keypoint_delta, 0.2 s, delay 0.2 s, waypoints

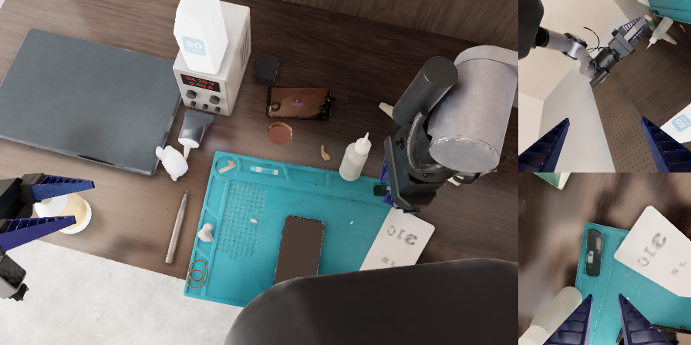R 204 712 218, 0 100 0, 6 0 -100, 30. L -216 534 148, 99 -1 11, -7 70 71, 82. Camera 777, 0 94 33, 100 0 0

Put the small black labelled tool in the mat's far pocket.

R525527516505499504494499495 L500500500500503503501497496
